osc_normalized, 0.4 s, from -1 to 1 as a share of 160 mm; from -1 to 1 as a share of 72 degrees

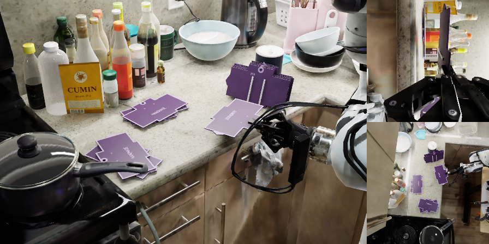R 520 -205 49, 94 34 0, 0 0 100, 3. Camera -243 638 764, 66 -52 -54, -62 -78 0

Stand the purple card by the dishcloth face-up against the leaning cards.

[0.011, -0.018, 0.066, 0.093, 0.054, 0.004, 1.00]
